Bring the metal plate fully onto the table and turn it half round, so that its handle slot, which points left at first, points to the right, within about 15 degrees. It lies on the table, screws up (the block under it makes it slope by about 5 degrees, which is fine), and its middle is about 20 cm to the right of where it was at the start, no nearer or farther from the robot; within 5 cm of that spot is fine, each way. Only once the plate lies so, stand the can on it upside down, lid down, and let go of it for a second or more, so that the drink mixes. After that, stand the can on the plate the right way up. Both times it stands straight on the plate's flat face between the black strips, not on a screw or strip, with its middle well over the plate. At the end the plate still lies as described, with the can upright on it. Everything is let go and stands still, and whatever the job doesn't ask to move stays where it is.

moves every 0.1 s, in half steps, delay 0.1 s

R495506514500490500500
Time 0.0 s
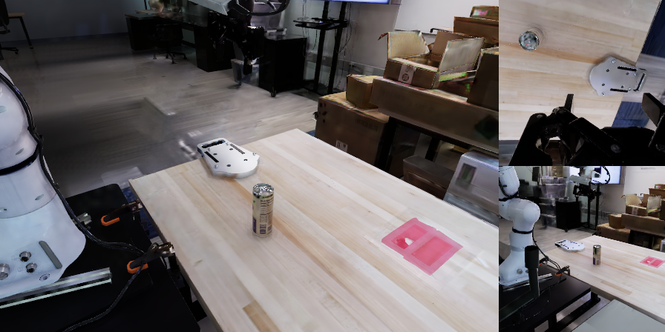C531 R487549430492598520428481566087e390462358

R490512527498478500500
R478524556498458499500
R472534581496442499500
R466548607495422497500
R463558622495408495500
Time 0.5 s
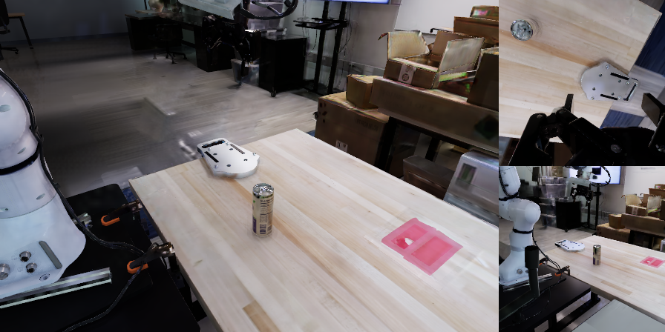C531 R483553437489598517415482550087e393462361

R465568631495400495500
R468574635496396493500
R474578634498396492460
R475582631498394490460
R478584626497394488460
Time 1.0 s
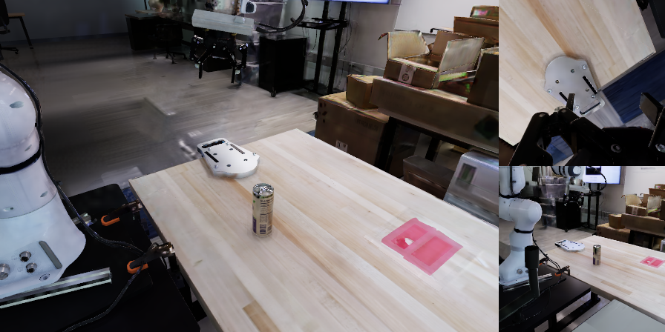C531 R473565460484598506402484491078e403463375

R478586626499394488461
R480590624501394487471
R480592624502394489482
R481596622504392489492
R481600622504392491500
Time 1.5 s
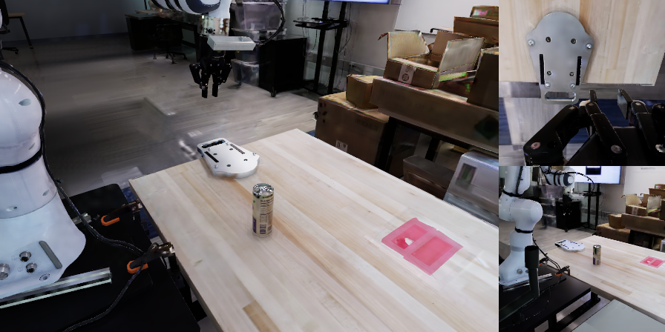C531 R465582482488599497428489432033e411469392

R483604619506392490500
R482608617508394490500
R482612615508394492500
R481614611509394494500
R482614607509396494500
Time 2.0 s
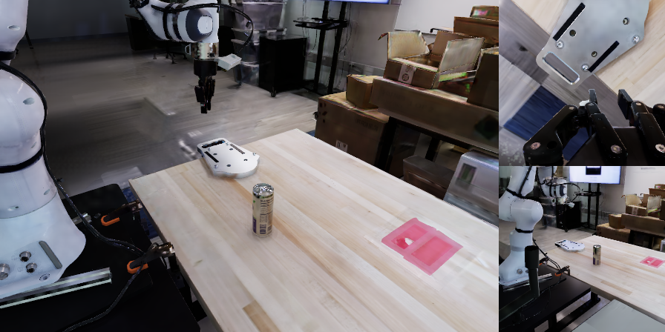C531 R458602502496600495486494401034e418480409

R485614602509400496500
R490602591509412496500
R492590580508422498500
R499568564508440498500
R502550551508454498500
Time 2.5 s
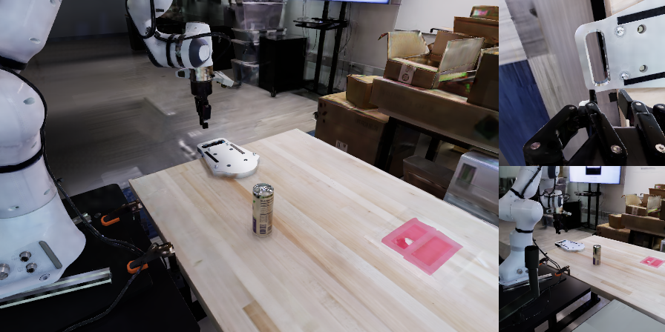C531 R454622516499600497542498409034e424494421

R504526536506470499500
R508510525506482499500
R508500517503490497500
R507496513503494497500
R506496509503496497500
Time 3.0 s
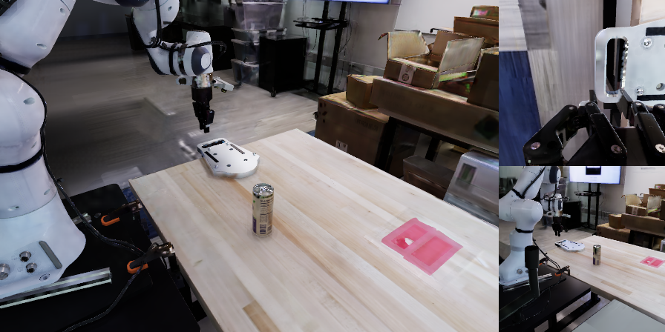C531 R453627520499600499554499416034e426499424

R504498507
R504498507
R503500503
hold
hold
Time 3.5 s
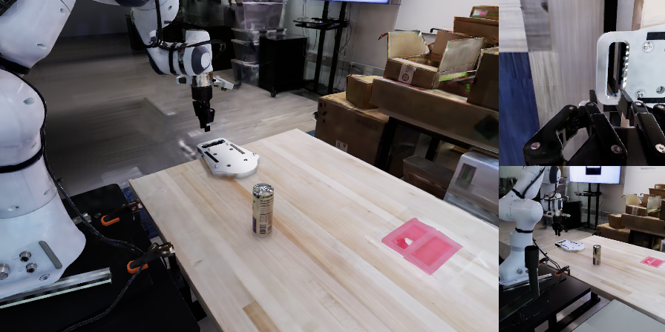C531 R454626522500600500556499417034e426499424

hold
hold
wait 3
R503514503
R508530506
R517548512
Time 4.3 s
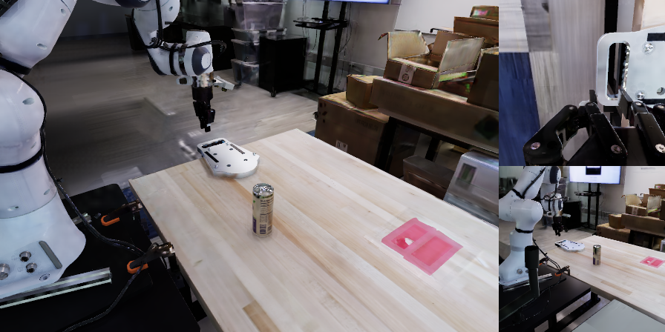C531 R454627522500600500556500417034e426500424

R525564519
R525566517
R520566514
R514556509
R510546508
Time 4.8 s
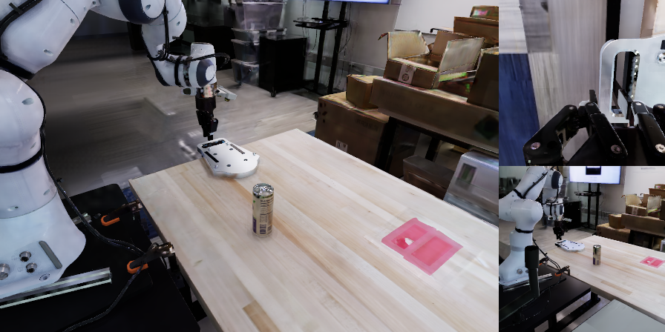C531 R456637523499600500556501417034e429507427

R510536506
R510528506
R513524503
R513522501
R512518499
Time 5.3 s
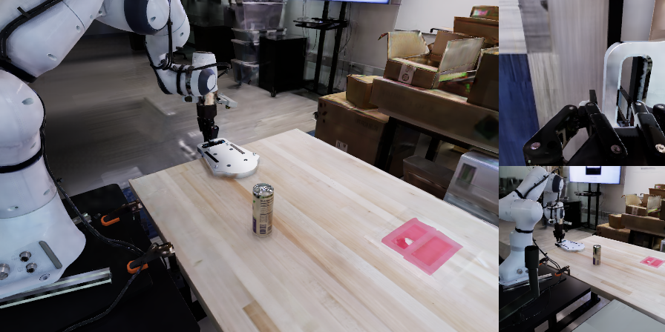C531 R456644523498600500556501417034e430512429

R512516499
R512510499
R510506500
R510502500
R510500500
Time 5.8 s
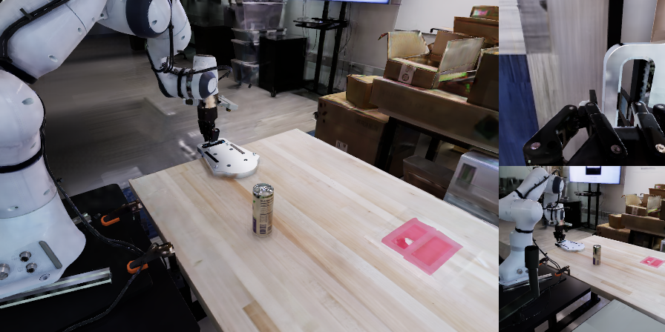C531 R456646523498600501556501417034e430513430

R508500500499498496466
R508500500499498496466
R508502500497498497470
R504500501498500499480
R504500501498500499480
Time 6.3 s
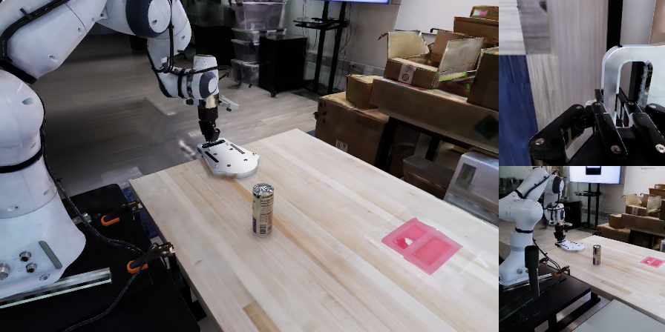C531 R457646523499600500556501417020e430513430

R504500501498500499480
R504502501
R504500501
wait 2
R502486501502500501490
R503472503507500504490
R501454504512500509490
R501436504519500512490
R502422500525500517490
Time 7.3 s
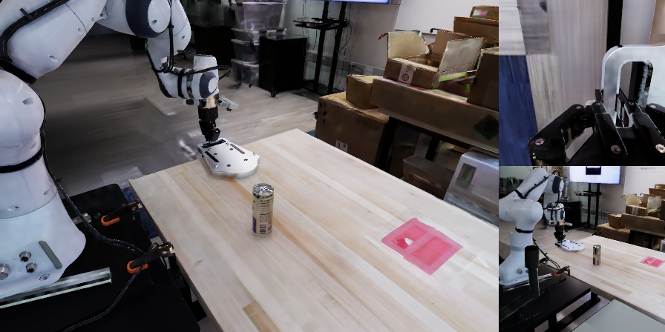C531 R458646523499600501556502417020e431513429

R499408494525500519490
R496414491520500514490
R493428489514498509490
R489444490510498506490
R488454491505498505490
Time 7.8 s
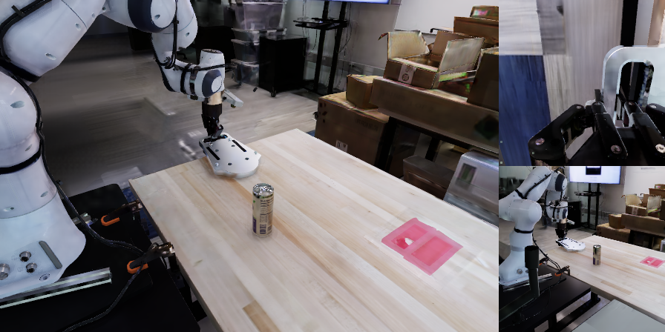C531 R459640524493599511555513418020e435509424

R488456493505500505490
R490456494505500505490
R493458496505502503490
R493464496
R493474497
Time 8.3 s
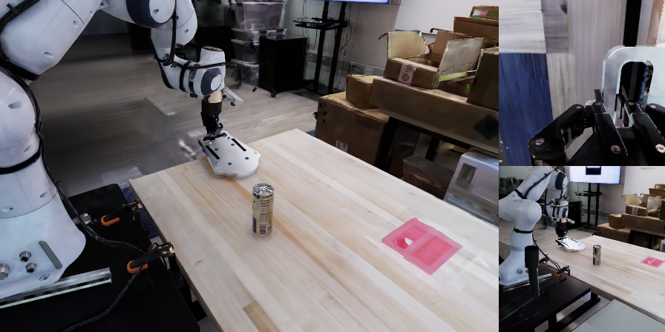C531 R459637523491599513556516418020e435506423

R492484500
R495492503
R495498505
R497502507
R497502507
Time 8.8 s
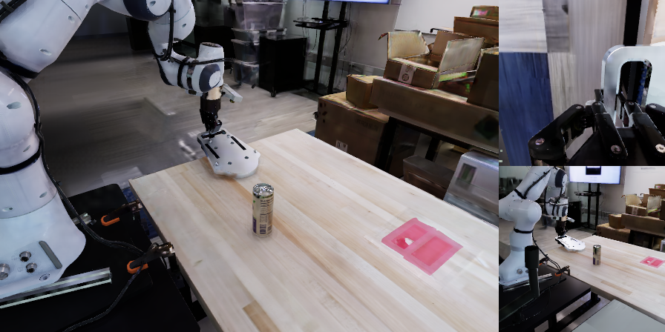C531 R458634522491599514556516419020e435503421

R497502507
R497502507
R497502507
R497502507
R497502507
R499504506
R501504504
R503504503
R504506501
R504506501
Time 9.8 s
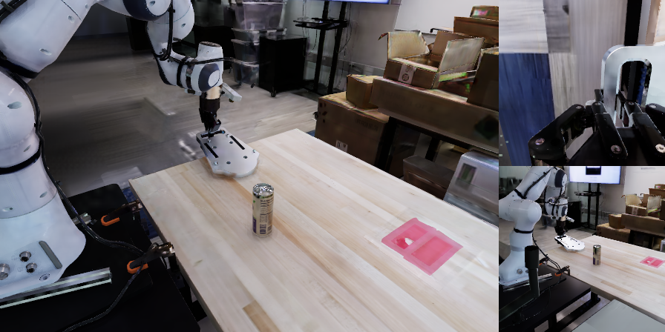C531 R457634523491599514555517418020e435503421

R504506501
R512502509503504503490
R520500516505508505490
R540492530508518506490
R555486541510526506490
R578478553512538505490
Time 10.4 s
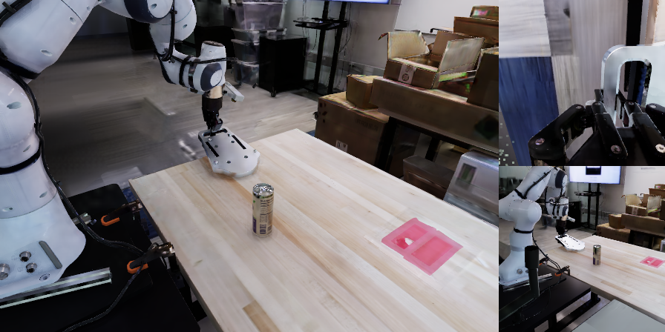C531 R460633525490598516550519415020e435505422

R596472560514546507490
R621468562516556507490
R639464560518562506490
R656464550517568504490
R663466540519570502490
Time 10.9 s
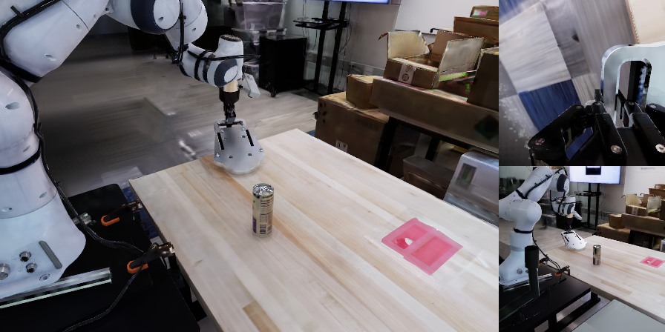C531 R478626535494596527519528406020e438510422

R670468524518572498490
R673470513518572496490
R674474496517574494490
R673474484517574492490
R669478466514574490490
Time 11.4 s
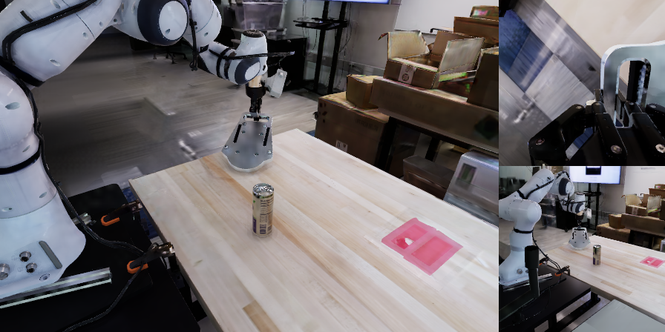C531 R507620536507594534475535410020e442516423

R664478453514574489490
R655480435511574487490
R648482420509574486490
R635484402507576486490
R626486390505576486490
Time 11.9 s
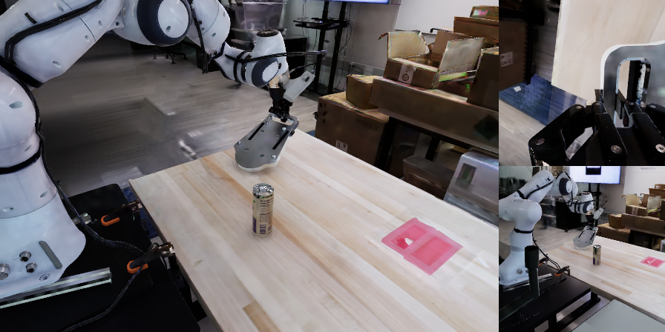C531 R534617523525592530436539433020e443518423

R610490373504576489490
R597494360502574489490
R577498346500574492490
R560498334501576494490
R537498325499576496490
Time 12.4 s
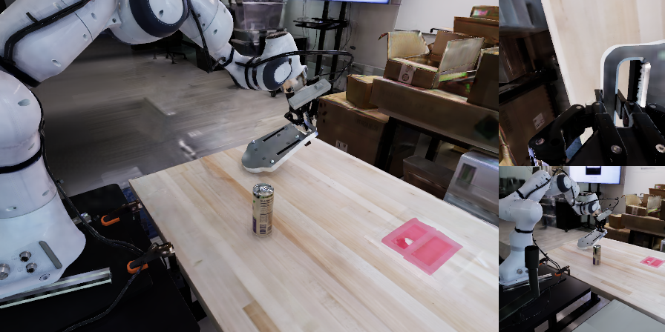C531 R551618502538591514413541471020e442517423

R516498315498576499490
R493500313499574502490
R472504309499574504490
R447508311500576508490
R427514312498576511490
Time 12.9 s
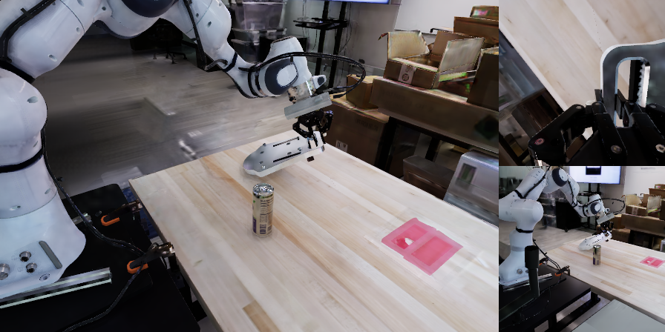C531 R556620474540592495410540515020e438511424

R406520321501574512490
R390524329503572514490
R379528344506568515490
R372532356508566517490
R377534377510558518490
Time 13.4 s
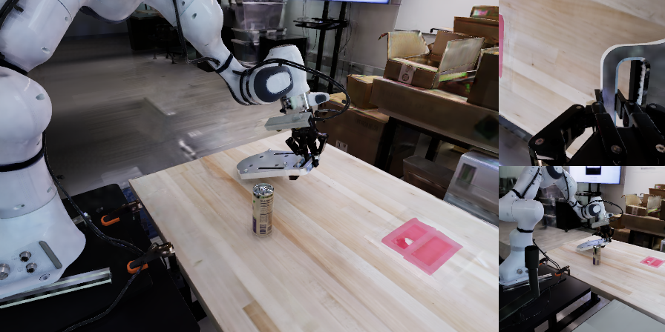C531 R543625447527594482425533557020e432503423

R385534394510550518490
R404532416512538516490
R420532432514528515490
R443530452513516513490
R463526464515508511490
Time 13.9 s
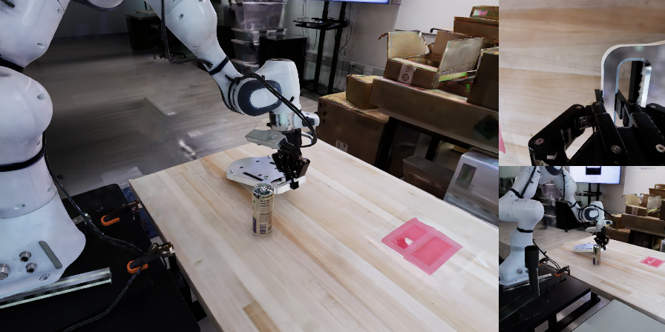C531 R527634432512598483443521579020e430498420

R481518472512500507490
R490512476512496505490
R495508479509494504490
R497506480509492502490
R499504480509492502490
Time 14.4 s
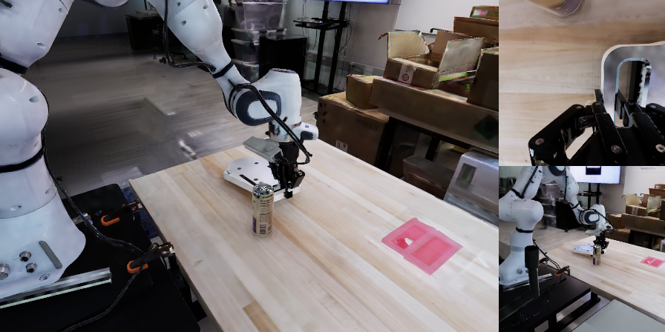C531 R524639430506599488447513584020e434498417

R500502482509492502490
R500500482507492503490
R499502480504492501490
R499502480504492501490
R499502480504492499490
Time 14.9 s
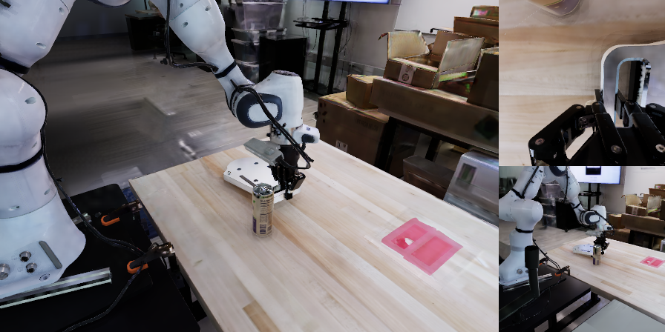C531 R524640430505599491446510584020e436497416

R499502480502492500490
R501502479502492500490
R499502480502492500490
R499502480502492500490
R499502480502492500490
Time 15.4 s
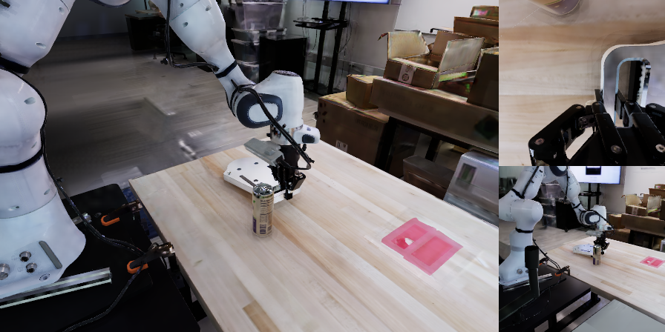C531 R524640431505600492446509584020e436497415

R499502478500494500490
R499502478
R497502478
R497502480
R496502484
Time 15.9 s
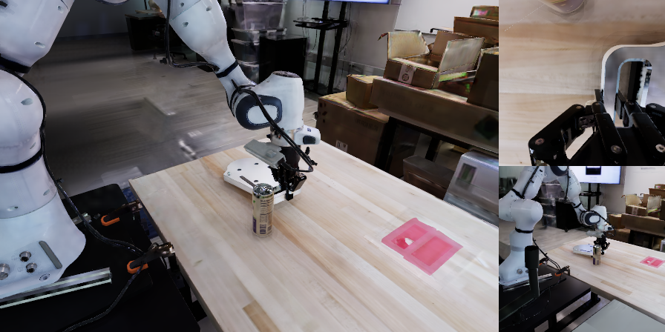C531 R524640430505600494443508582020e437496414

R497502488
R498502492
R501502494
R501502496
R501502496
R501502496
R501502496
R501502496
R501502496
hold
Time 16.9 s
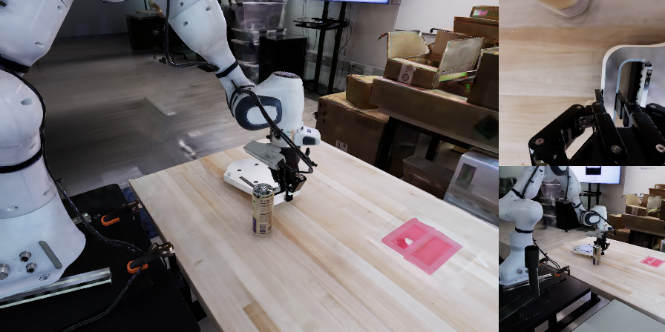C531 R524640428505600494443508582020e437496413

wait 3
R501502504
R501502504
R501502504
R501502504
R501502504500502500514
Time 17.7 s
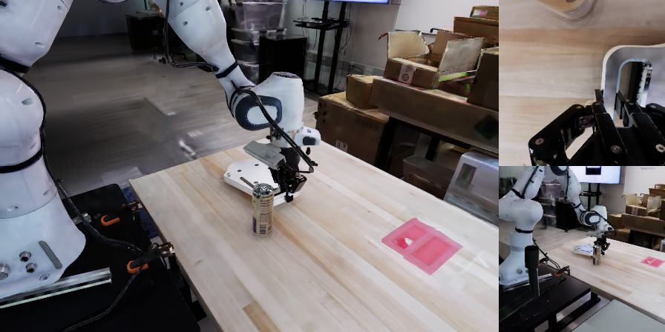C531 R523640428505600492443509582020e437496413

R501502504500502500514
R501502504500502500514
R500502508502500500506
R497502513
R497502513
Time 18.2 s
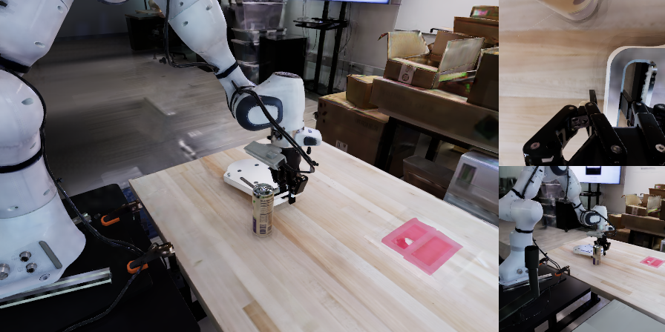C531 R524640426505600491443510582034e437496414

R497502513
R498502511
R500502508
R501502504
hold
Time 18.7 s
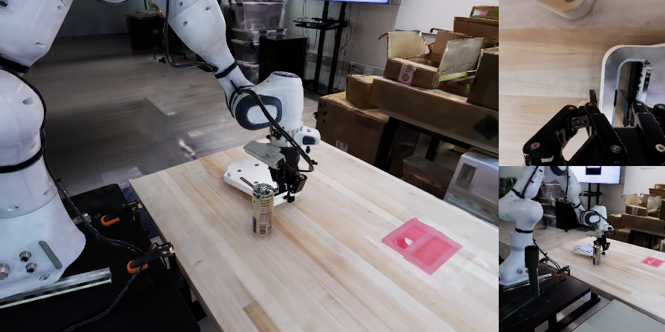C531 R523640428505600492443510581034e436496414

R500484502
R500466502
R499430494
R494394485
R485376444502506508500
R472374408506512515500
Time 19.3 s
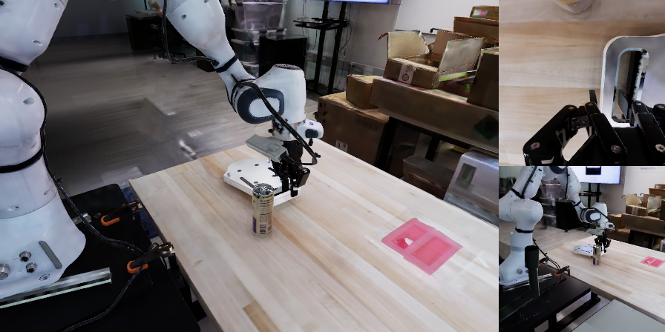C531 R526633428506600493444510582034e436493412

R463402394515530536500
R457430395523544552500
R463456412532556564540
R476470432536562567540
R486482450537564569540
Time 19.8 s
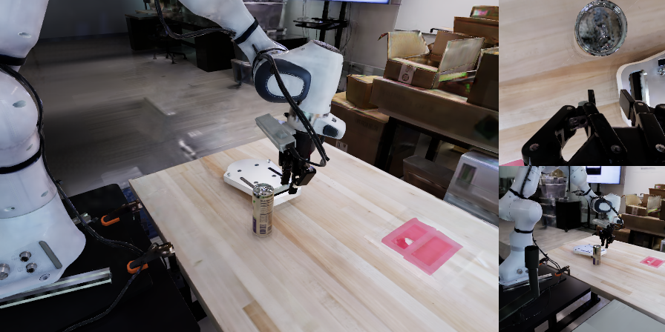C531 R521618410480598504466489593042e437485399

R493492461537566569540
R497504468535566572530
R499510469533566572520
R501510471534566574510
R503508470534566574500
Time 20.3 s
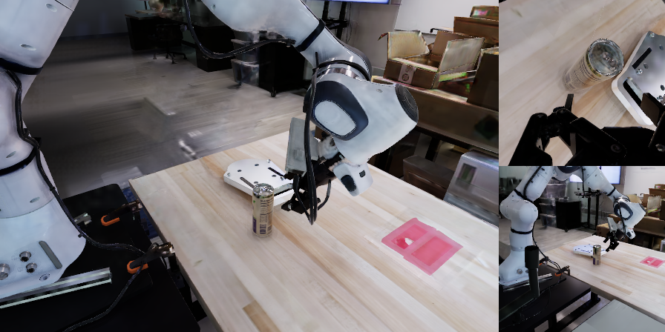C531 R517616400449576541520463591086e454495386

R503506469535566572500
R500504467535566572500
R498502466535566572500
R496502464536568574500
R492502465534564568500
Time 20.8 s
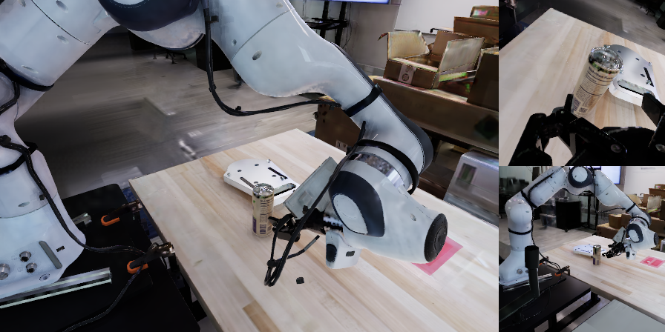C531 R514618392449538577571469563087e466512369

R488502466534560564500
R483502473529552555500
R479500480526544547500
R479496490519534537500
R481492498515528529500
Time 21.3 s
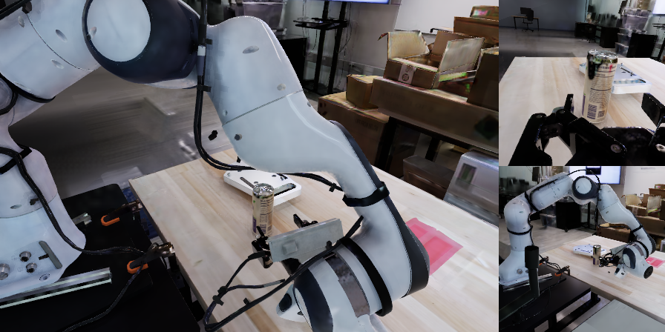C531 R510622384471508595595492530087e470522355

R491486504510518518500
R498482509509512510500
R502482508505508505500
R506482507505506503500
R505482505505506503500
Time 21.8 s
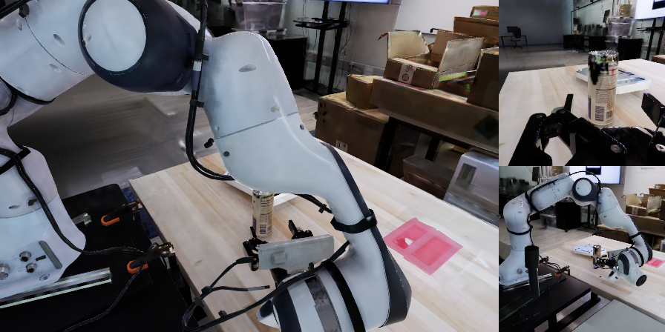C531 R508623384477502597597500523087e470523353

R505482503505506503500
R502484501502506501500
R500488500
R500490500
R500490500
